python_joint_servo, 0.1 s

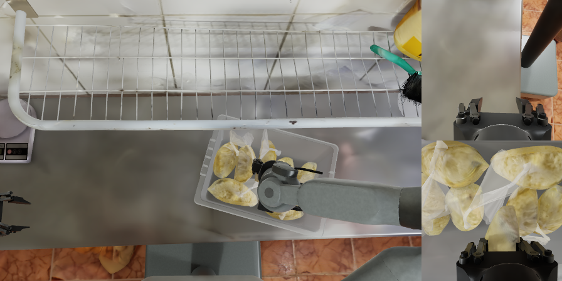R joints 70 47 -119 133 -15 -15 -53, 401 -194 114, 42 -8 -90, 23 97 2, 41. L joints 43 39 17 -103 -50 -19 68, 232 473 213, -1 -42 -91, -99 -12 6, 63. Camera 163 -5 1158, 28 -2 -96, 0 -100 2
right.servo_j([1.229, 0.825, -2.081, 2.325, -0.260, -0.256, -0.932])
right.gripper.move(0.041)
left.servo_j([0.752, 0.672, 0.290, -1.803, -0.866, -0.329, 1.194])
left.gripper.move(0.063)

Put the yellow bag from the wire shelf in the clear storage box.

right.servo_j([1.200, 0.818, -2.088, 2.320, -0.275, -0.266, -0.931])
right.gripper.move(0.000)
left.gripper.move(0.064)
